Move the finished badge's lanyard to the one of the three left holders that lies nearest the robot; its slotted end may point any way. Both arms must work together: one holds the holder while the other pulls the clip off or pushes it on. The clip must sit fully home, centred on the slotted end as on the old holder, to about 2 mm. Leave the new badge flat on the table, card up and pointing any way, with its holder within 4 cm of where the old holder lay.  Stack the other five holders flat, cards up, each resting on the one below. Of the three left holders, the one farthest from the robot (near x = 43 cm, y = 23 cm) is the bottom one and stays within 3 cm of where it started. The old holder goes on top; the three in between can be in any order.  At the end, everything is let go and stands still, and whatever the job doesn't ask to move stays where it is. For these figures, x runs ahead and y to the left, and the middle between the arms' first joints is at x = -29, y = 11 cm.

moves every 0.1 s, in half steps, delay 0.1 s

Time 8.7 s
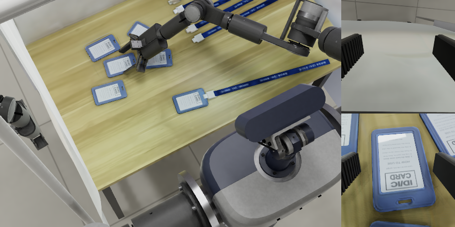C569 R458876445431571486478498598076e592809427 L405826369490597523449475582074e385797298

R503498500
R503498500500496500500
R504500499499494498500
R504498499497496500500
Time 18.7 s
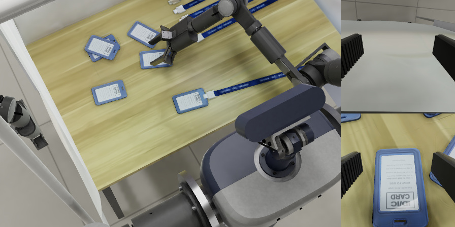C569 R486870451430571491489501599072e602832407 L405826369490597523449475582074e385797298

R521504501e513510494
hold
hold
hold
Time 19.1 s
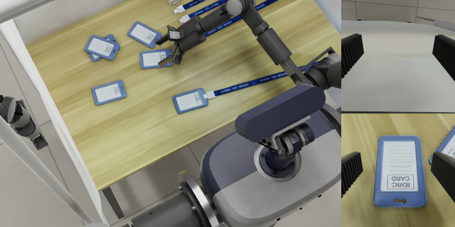C569 R488871451431571491488500599072e605834406 L405826369490597523449475582074e385797298

hold
R501512502e502504496
R505536506e508508491
R506542508e510510490
R505526503e506506492
R503506500
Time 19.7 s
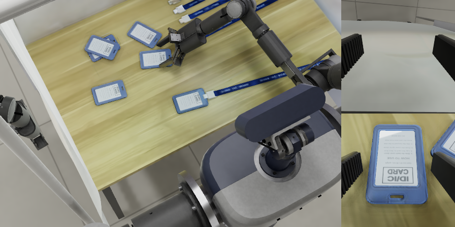C569 R489877452431571491488500599072e605835405 L405826369490597523449475582074e385797298

hold
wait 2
R500506500e502504496
R498514501500502500500e503504495
R500516500e503504495
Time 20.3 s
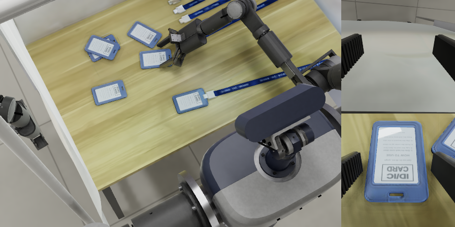C569 R489878453430571492489500599072e606835405 L405826369490597523449475582074e385797298

R502510499e505504496
hold
hold
hold
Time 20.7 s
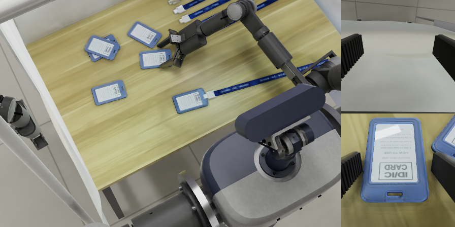C569 R489878453430571492489500599073e606836404 L405826369490597523449475582074e385797298

hold
R499498498e502502499
R500492497e503500500
R500488497e503500500
R500492500e502500499
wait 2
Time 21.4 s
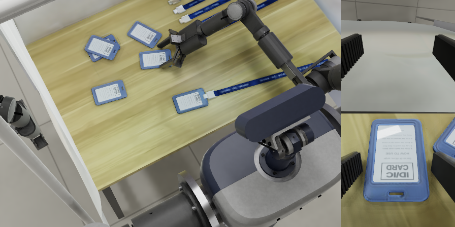C569 R489878452430571492489500599073e606836404 L405826369490597523449475582074e385797298

hold
hold
R500504500e500502497
R497510500e499502496
R497512500e500502497
R499506498e500502497
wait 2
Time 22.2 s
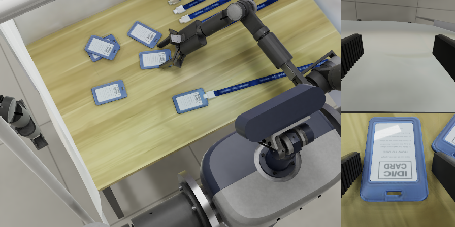C569 R489879453430571492489500599074e606836404 L405826369490597523449475582074e385797298

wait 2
R500500500
R500498500
R500498500500500500484
R500498500500500500484
R500498500500500500487
R502500499500500500494
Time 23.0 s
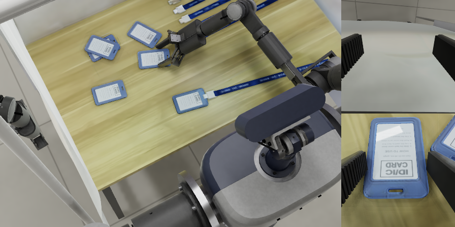C569 R489878453430571492490500599064e606836404 L405826369490597523449475582074e385797298

R502500499500500500494
R500502500500500500494
R500490500500500500504
R500480500
R500450500
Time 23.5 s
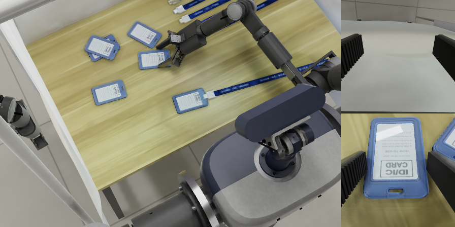C569 R489877452430571492489501599064e605835405 L405826369490597523449475582074e385797298

R498422501
R498446504
R498482504
hold
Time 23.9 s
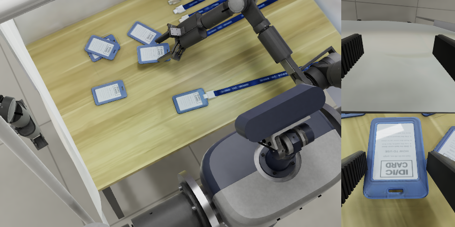C569 R489867452430571492489500599064e604834407 L405826369490597523449475582074e385797298

hold
R491500502e496498501
R468502505497508500500e484490506
R440506508493518498500e469478510
R417508509492522496500e452466514
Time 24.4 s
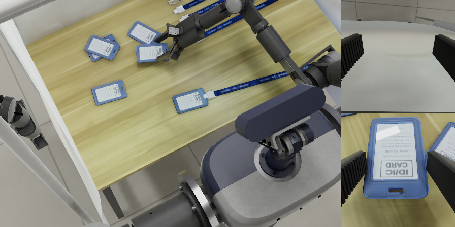C569 R484869454431572496497503600064e601831408 L405826369490597523449475582074e385797298

R398506509493524495500e439454517
R390504508496528495500e433446519
R388500509500528497500e432440518
R397496510503526497500e432436515
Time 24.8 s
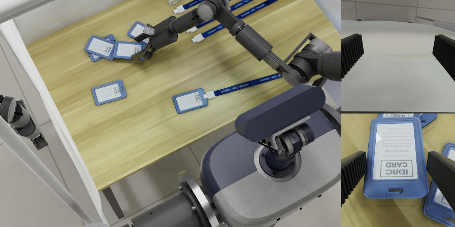C569 R463872458433574508519506598064e590822411 L405826369490597523449475582074e385797298

R406490512507524499500e436436511
R419484512510520502500e445440506
R435484512511516504500e454448504
R452484511510510502500e466460502
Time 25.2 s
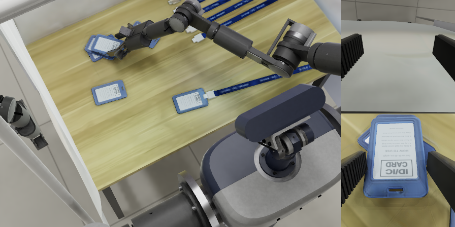C569 R447871462435572523536502593064e580811413 L405826369490597523449475582074e385797298

R473488504506506501500e479474499
R488492502e492490499
hold
hold
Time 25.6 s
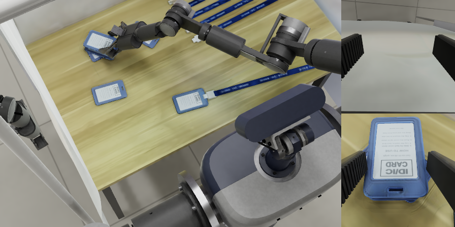C569 R443869463436572527538500592064e576807413 L405826369490597523449475582074e385797298

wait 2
R499512498
R499524498
R502528499
R502524499
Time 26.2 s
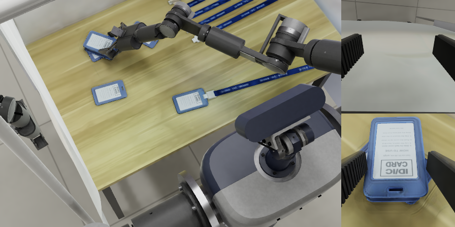C569 R443872463436571527538499592064e575807412 L405826369490597523449475582074e385797298

R500518500
R500512500
R500506497500500500514e505496509
R500502497500498500511e506496511
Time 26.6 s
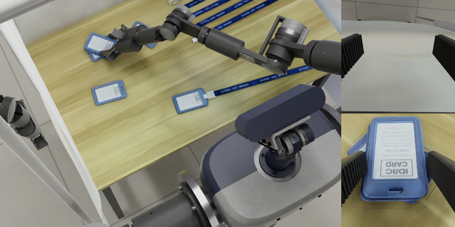C569 R443875462435571527538500592065e575807412 L405826369490597523449475582074e385797298

R503502503502498499509
hold
hold
hold
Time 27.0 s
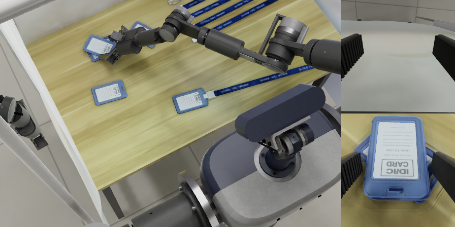C569 R442875461435571526537499593072e575807413 L405826369490597523449475582074e385797298

hold
R500490500
R500480500
R498454501
R498434501
R497454503
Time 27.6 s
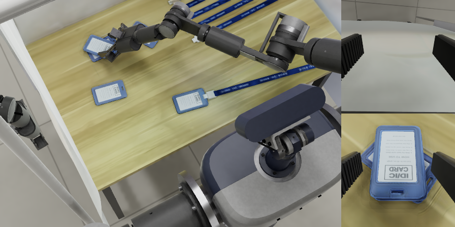C569 R442867461435572526537500593072e576806414 L405826369490597523449475582074e385797298

R498484504e506494511
Re505496509
hold
hold
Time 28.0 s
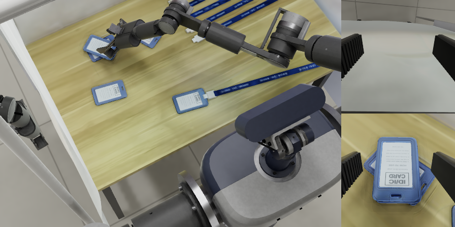C569 R442865461435571526537499593072e576805415 L405826369490597523449475582074e385797298

hold
R506502501e507510499
R523506502497502503500e522532495
R547512510495506504500e542558491
R576520526497510503500e558576483
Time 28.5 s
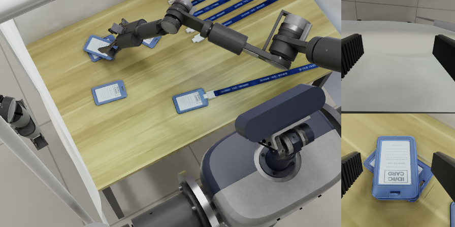C569 R446865462434571526539501592072e581811414 L405826369490597523449475582074e385797298

R599524538498514501500e569584477
R618528545500516500500e575582472
R623526549502516499500e573574469
R610524542502516496500e560556472
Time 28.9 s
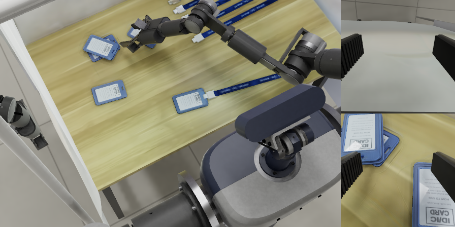C569 R468868471437570533548501588072e593825410 L405826369490597523449475582074e385797298

R573518525500510497500e539534481
R530508509e516514492
R507504502
hold
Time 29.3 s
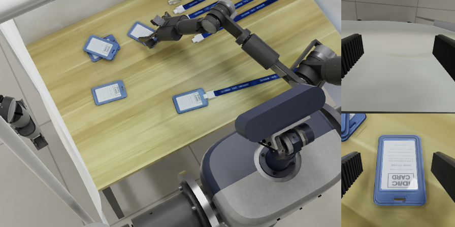C569 R478871475440571537552500585072e599831407 L405826369490597523449475582074e385797298

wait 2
R503512500e504504499
R507534502e511508494
R508542504e511510494
R507526502e507504496
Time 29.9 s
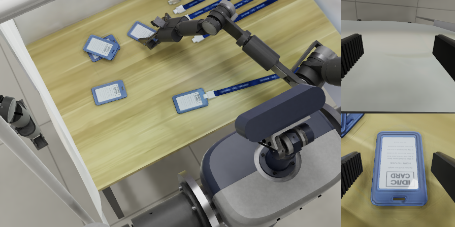C569 R478875475440571537552500586072e600831406 L405826369490597523449475582074e385797298

R503508500
hold
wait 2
R500506500e500502497
R500516500500502500500e502504496
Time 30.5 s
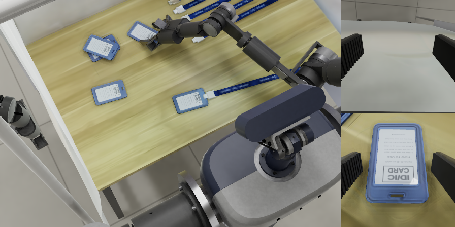C569 R479876475440571537552500586072e601832406 L405826369490597523449475582074e385797298

R502520499e503504497
R502512499e504502499
hold
hold
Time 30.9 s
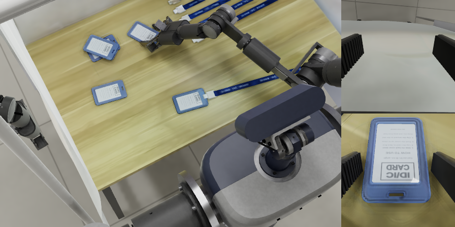C569 R479879476440571537552500585072e601832406 L405826369490597523449475582074e385797298

hold
hold
R500500500500500500485
R500500500500500500485
R500500500500500500488
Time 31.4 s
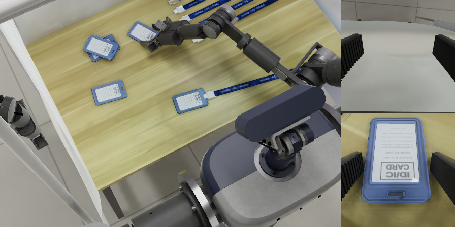C569 R479879476440571537552500585067e601832406 L405826369490597523449475582074e385797298

R500500500500500500491
R500500500500500500491
R500500500500500500491
R500490500
R500480500
R500450500
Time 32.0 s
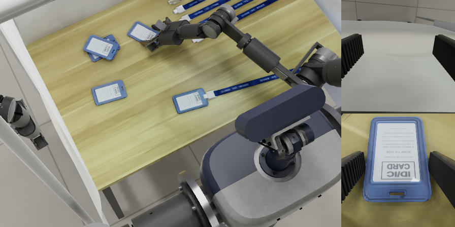C569 R479878475440571537552500585067e601832406 L405826369490597523449475582074e385797298

R498424501
R495446504
R497480503
hold
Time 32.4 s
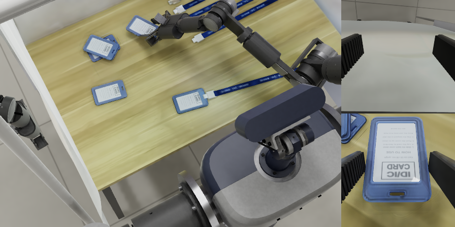C569 R479868475440571537552500585067e599830408 L405826369490597523449475582074e385797298

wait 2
R490500498e496498501
R470502491498496501490e483488504
R443506485498492501490e468478508
R421506477498490501490e454464510
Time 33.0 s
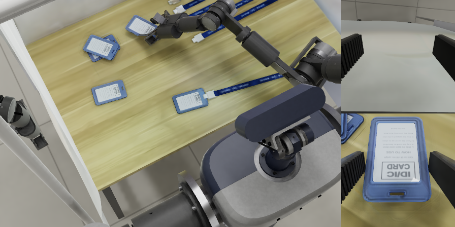C569 R475870475440571536551500586067e596827409 L405826369490597523449475582074e385797298

R406504468498488501490e443454513
R401504462498486501490e438446513
R404502462500486500490e437442508
R414502465502488499490e438440507
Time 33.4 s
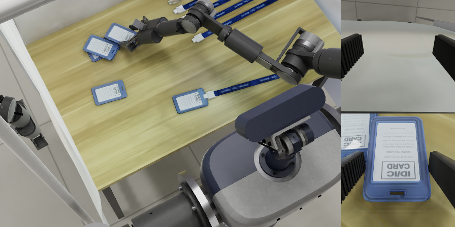C569 R456872469436571529543502590067e586818411 L405826369490597523449475582074e385797298

R426500467503490500490e446442503
R444500473504492499490e456450503
R461502481503494497490e466460500
R475498489e476472499
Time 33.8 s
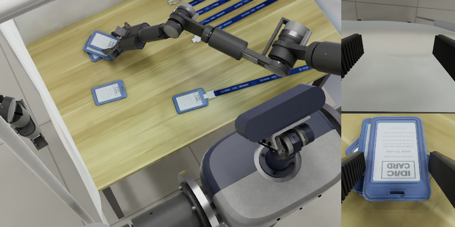C569 R444873463435571527538500592067e577809412 L405826369490597523449475582074e385797298

R491498495e490488500
hold
hold
hold
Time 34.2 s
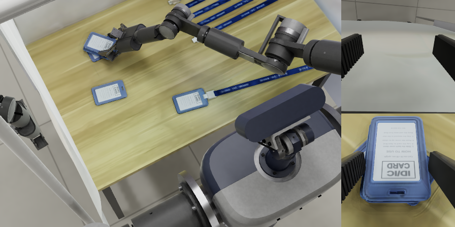C569 R442873463435571527537499593067e575807412 L405826369490597523449475582074e385797298

hold
R498506501
R500512500
R502514499
R500510500
R500506500500500500514
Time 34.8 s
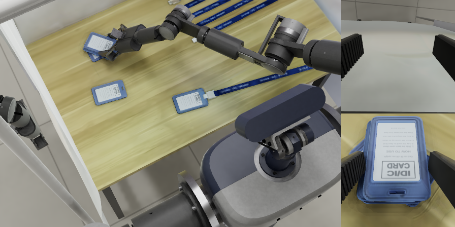C569 R442875463435571527538499593067e574806412 L405826369490597523449475582074e385797298

R500504500500500500508
R502502499500500500507
hold
Re501494507
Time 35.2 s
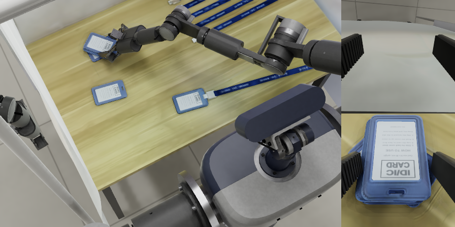C569 R442875463435571527537499593072e574806412 L405826369490597523449475582074e385797298

Re501492507
hold
R500490500
R500480500
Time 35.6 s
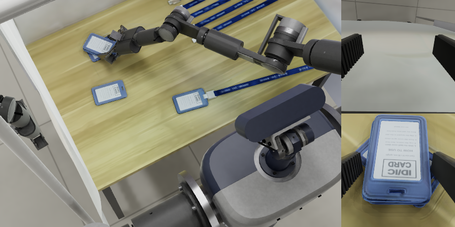C569 R441874461435571526537500593072e574806412 L405826369490597523449475582074e385797298

R498456501
R498436501
R498454501
R498484501
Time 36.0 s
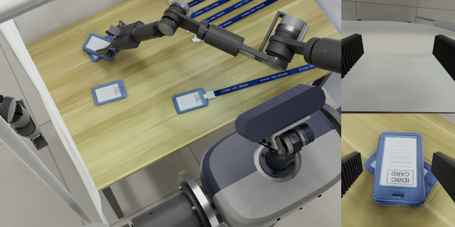C569 R441864461434570526537500593072e575805414 L405826369490597523449475582074e385797298

hold
hold
hold
hold
hold
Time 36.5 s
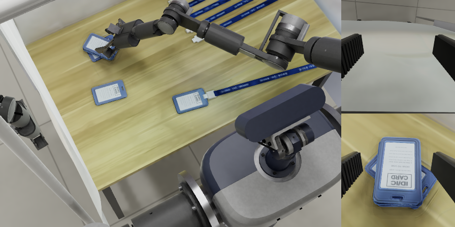C569 R441864461434571526537500593072e575805414 L405826369490597523449475582074e385797298

hold
hold
R501504489500496497500e498496501
R498512460500484490500e494488502
R497518424500470484500e488478505
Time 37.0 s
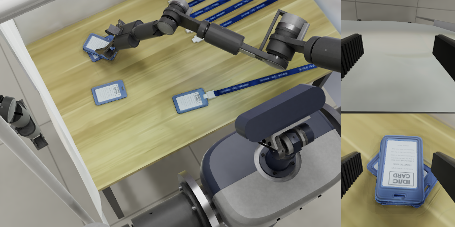C569 R442866459436573523533499595072e575803415 L405826369490597523449475582074e385797298

R501520398499458480500e487472506
R512522386501450479500e485466507
R521518387499448480500e484462508
R528514396499448480500e482462507
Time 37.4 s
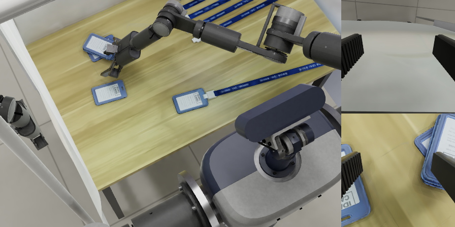C569 R445872436443582500497498600072e572798416 L405826369490597523449475582074e385797298

R528506415500454484500e483464504
R523498437500464490500e488472505
R518498465501478494500e494482502
R507498489500492497500e498492501
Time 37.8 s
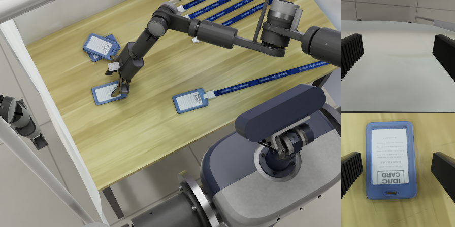C569 R450872421452587486471500596072e570793417 L405826369490597523449475582074e385797298

hold
hold
hold
hold
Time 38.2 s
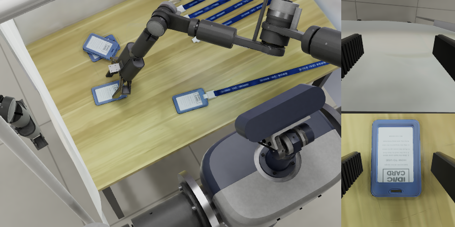C569 R450872421453587485470500595072e570792417 L405826369490597523449475582074e385797298

R499512498e500504497
R502534499e497510490
R503538497e498512488
R502522496e499508493
R500506497
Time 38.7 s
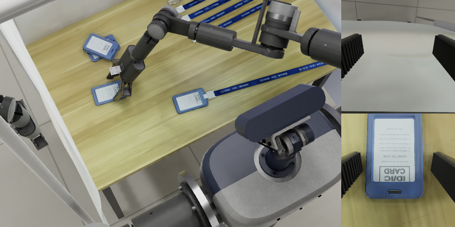C569 R450877421453587485470500595072e569793416 L405826369490597523449475582074e385797298

hold
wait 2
R500506500e499502498
R499516498e498504494
R500518497e498504494
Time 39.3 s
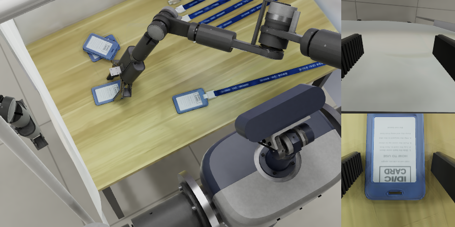C569 R450879421453587485470500595072e569793415 L405826369490597523449475582074e385797298

R500510497e500504497
hold
hold
hold
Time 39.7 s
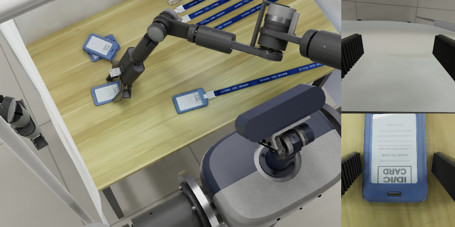C569 R450879421453587485470500595073e568794414 L405826369490597523449475582074e385797298

hold
R502500499
R500498500
R500498500500500500485
R500498500500500500485
R501498502500500500488
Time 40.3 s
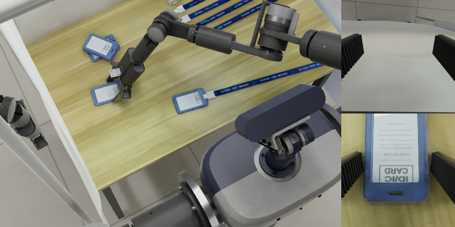C569 R450880421453587485470500595067e568794414 L405826369490597523449475582074e385797298

R500500500500500500491
R500500500500500500491
R500498500500500500491
R500490500
R500480500
R498450501
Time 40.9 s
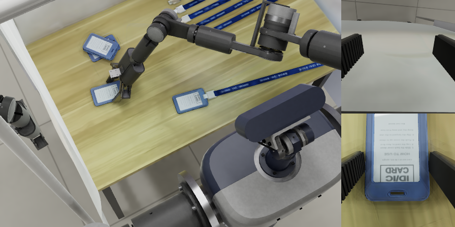C569 R449878419453587484469501595067e569793415 L405826369490597523449475582074e385797298

R500424503
R498448504
R498484504
hold
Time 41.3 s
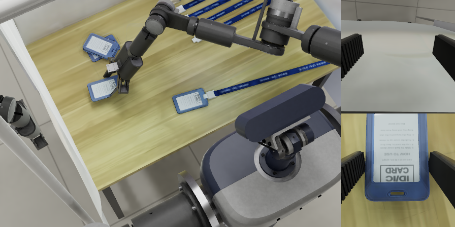C569 R449868419453587485469500595067e570791418 L405826369490597523449475582074e385797298

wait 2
R506502501500498500490e504504502
R519504498499490498490e510516502
R536510499499482498490e518528503
R551512502497476500490e528540505
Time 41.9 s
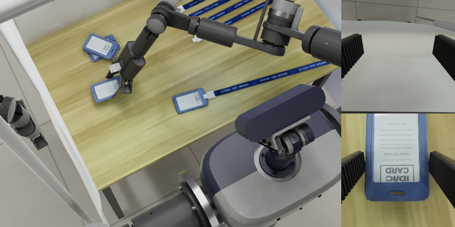C569 R453869419455587481462500592067e572794418 L405826369490597523449475582074e385797298

R570516515497472500490e535550508
R581518526497470500490e541554505
R592520536498472501490e545556504
R597522542497474503490e547558503
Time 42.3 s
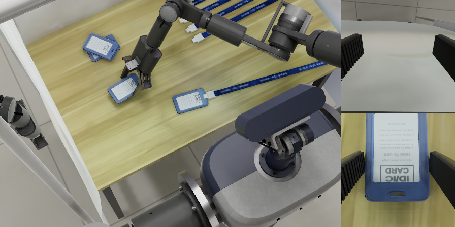C569 R470872423461587471441501581067e578804419 L405826369490597523449475582074e385797298

R599526548498478501490e545552501
R591524544498484501490e541544500
R573520535498488501490e533534499
R546514521500494500490e520520499
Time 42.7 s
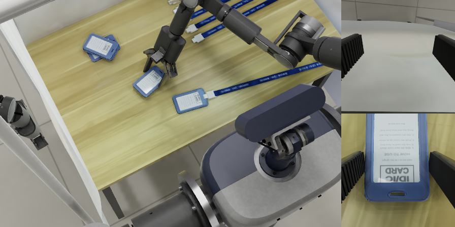C569 R488876432465587465430501571067e586812419 L405826369490597523449475582074e385797298

R518506509e510510500
hold
hold
hold
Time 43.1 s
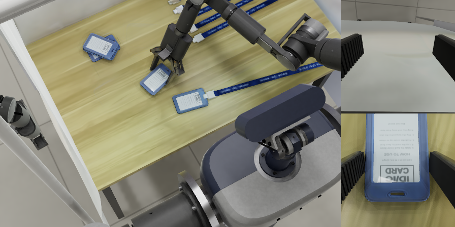C569 R490877433465587465429501571067e587814419 L405826369490597523449475582074e385797298

hold
R500506500
R500514500
R500512500
R500510500
R500506500500500500514
